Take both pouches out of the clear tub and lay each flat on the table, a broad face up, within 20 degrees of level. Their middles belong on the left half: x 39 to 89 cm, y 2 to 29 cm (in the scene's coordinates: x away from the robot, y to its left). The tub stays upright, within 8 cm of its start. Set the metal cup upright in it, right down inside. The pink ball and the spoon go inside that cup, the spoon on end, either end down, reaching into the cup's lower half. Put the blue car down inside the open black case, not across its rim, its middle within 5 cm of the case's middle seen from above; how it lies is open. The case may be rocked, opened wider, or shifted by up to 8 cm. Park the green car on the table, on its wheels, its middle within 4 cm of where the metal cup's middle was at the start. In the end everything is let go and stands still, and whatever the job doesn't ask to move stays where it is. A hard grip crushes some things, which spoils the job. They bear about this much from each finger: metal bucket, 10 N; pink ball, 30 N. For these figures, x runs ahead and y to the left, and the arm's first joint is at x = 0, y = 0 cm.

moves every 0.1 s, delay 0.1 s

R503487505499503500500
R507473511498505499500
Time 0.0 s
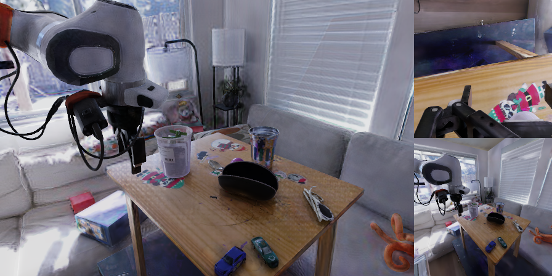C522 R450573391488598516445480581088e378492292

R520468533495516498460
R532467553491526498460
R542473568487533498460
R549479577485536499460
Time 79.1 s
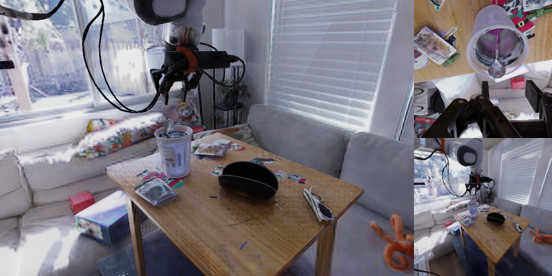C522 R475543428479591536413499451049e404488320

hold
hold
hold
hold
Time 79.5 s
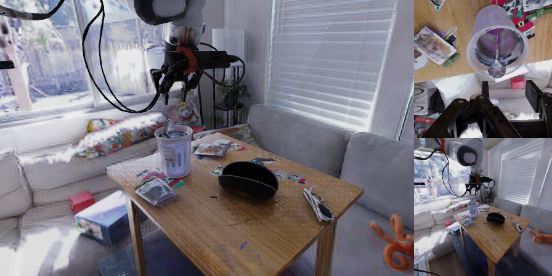C522 R475543428479591536413499451049e404488320

hold
hold
hold
hold
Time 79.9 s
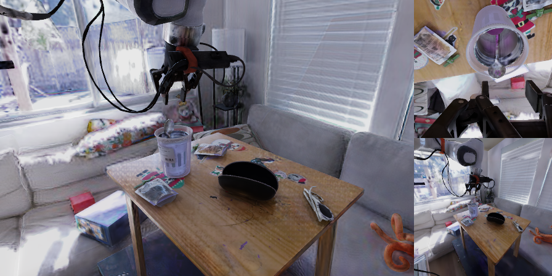C522 R475543428479591536413499451049e404488320

done
